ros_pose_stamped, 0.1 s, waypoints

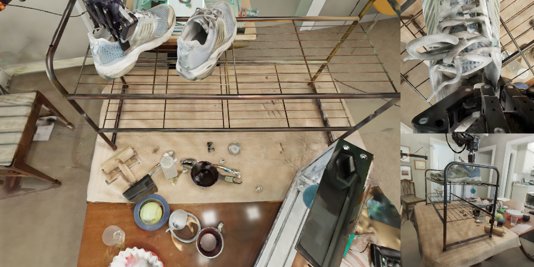R 501 -113 392, 0 1 -100, 59 81 1, 10. Camera 908 65 739, -45 0 -89, 0 100 0
pose: {position: {x: 0.5006, y: -0.1130, z: 0.3925}, orientation: {x: 0.311, y: 0.950, z: 0.003, w: 0.000}}
gripper: {position: 0.0097}

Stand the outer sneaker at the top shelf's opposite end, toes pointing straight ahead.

pose: {position: {x: 0.5016, y: -0.1136, z: 0.4084}, orientation: {x: 0.310, y: 0.951, z: 0.001, w: 0.000}}
gripper: {position: 0.0003}
